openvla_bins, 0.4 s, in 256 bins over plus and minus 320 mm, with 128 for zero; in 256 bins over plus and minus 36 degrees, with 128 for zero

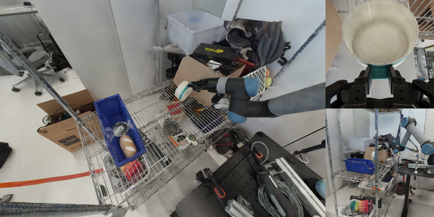R 173 -140 676, -67 -19 72, -69 51 -51, 23. Camera 597, 2 -65 -76

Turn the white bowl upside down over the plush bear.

128 128 128 131 128 126 1
